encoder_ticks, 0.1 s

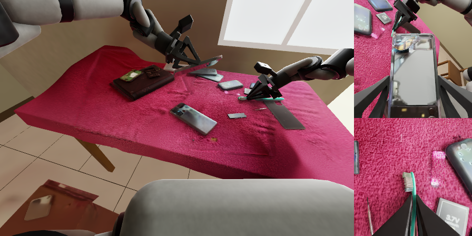R joints -80 66 -82 -79 46 -9 -69, 494 -253 14, 6 65 -76, 100 -8 1, 6. L joints -95 36 -76 -73 84 44 -76, 480 0 156, -28 -85 -45, -77 -8 63, 72. Torso joints 339. Base. Camera 64 58 329, 70 -1 -72, 0 -100 1
1135,2795,1115,1148,2572,1948,1262,6,964,2463,1180,1220,2999,2546,1182,72,339,0,0,2048

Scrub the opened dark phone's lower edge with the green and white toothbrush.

1115,2801,1113,1135,2575,1969,1252,0,964,2463,1180,1220,3001,2550,1182,55,339,0,0,2048
